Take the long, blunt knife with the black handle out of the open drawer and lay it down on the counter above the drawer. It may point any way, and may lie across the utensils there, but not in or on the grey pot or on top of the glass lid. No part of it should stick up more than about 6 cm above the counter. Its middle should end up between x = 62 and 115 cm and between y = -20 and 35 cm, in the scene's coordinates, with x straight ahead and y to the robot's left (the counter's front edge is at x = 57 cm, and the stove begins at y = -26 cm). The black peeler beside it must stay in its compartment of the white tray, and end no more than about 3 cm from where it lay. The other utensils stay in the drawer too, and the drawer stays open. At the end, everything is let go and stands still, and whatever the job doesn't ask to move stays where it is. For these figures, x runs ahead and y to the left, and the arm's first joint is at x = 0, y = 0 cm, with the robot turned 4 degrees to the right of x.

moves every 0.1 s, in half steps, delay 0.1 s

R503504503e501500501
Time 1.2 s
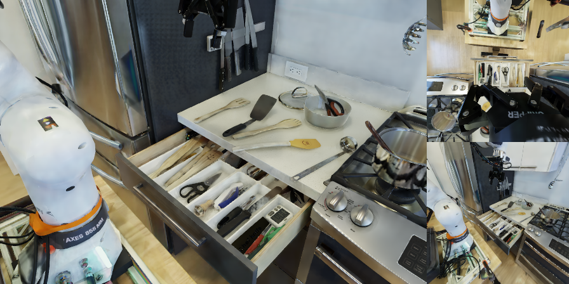C536 R492556414480597486429495570084e421486341

R513518507e508498509
R528540517501502499500e518496519
R546568527503502497500e529496530
R562596535504504496500e542496540
R575622536506506494500e552496550
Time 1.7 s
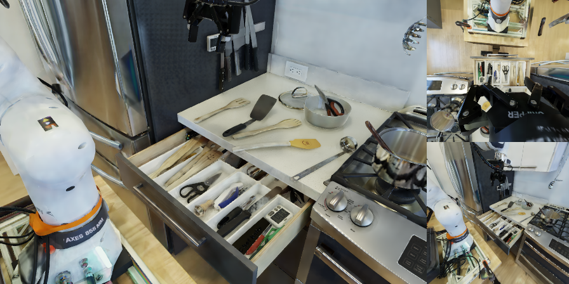C536 R496561416481597487429495570084e424485344

R582644535506506494500e562498557
R586662531506506494500e570502563
R586678525507506493500e578506569
R583690516507504493500e585512570
R576698507507504493500e588520570
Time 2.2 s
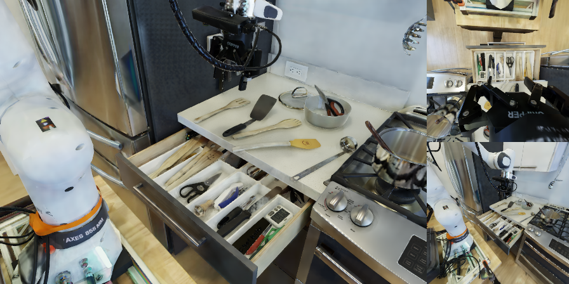C536 R512592424485598492433496574084e437486356

R569702497507504490500e593526569
R558702485507506490500e594532568
R546698475507506490500e595538563
R534692466507504490500e593544558
R522680459507504490500e590550552
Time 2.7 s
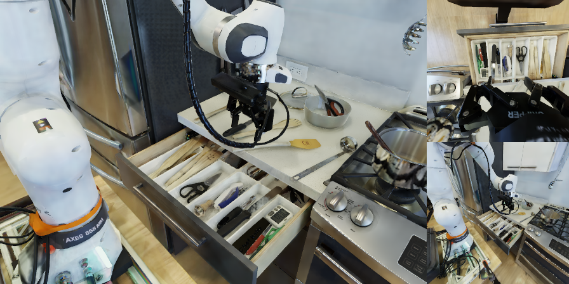C536 R522627422490599495435498576084e453491367

R510668456507504490500e587552546
R499652453507504490500e580554539
R491634453507502490500e573552535
R486616455506502492500e565550526
R484596457506502492500e556546520
